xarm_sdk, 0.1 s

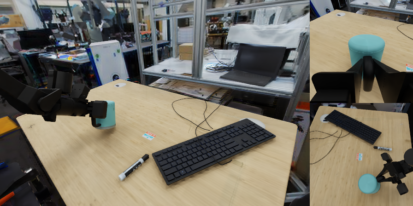R 463 199 134, 76 33 -57, 40 -92 0, 15. Camera 212 -351 430, 66 59 -47, 63 -77 -9
arm.set_servo_cartesian([462.7, 199.1, 134.3, 179.9, -55.6, 23.5])
arm.set_gripper_position(150)

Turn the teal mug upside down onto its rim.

arm.set_servo_cartesian([466.3, 202.1, 130.7, 180.0, -59.1, 23.4])
arm.set_gripper_position(0)
